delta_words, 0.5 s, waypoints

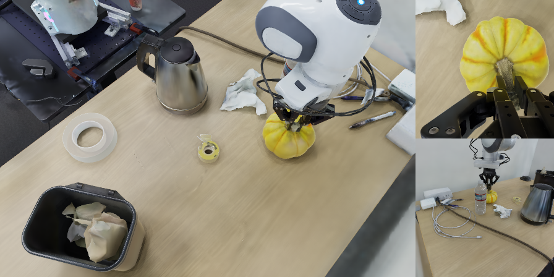R 202 647 361, -1 100 1, 99 1 -15, 18. Camera 743, 0 89 45, 100 0 0

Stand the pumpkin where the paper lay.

R left 1 up 12 tipaway 0 close 17
